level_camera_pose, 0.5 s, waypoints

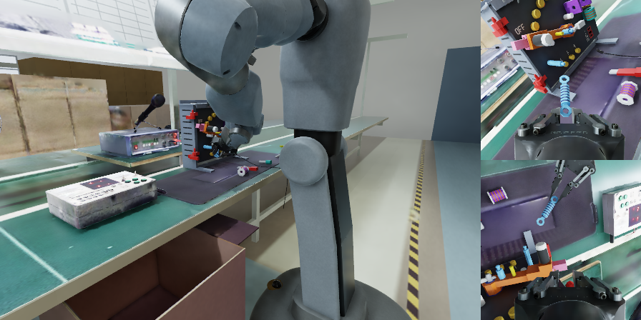R -121 33 1031, -49 86 -10, -64 -44 -63, 22. L -87 206 912, -34 50 80, 90 43 11, 19. Camera 309, 0 24 97, 100 0 0
R470508508451586490436456437022 L478551478466550580590543511019

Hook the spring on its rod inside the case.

R469518496449583479435447446027 L475549472455542579583552519000
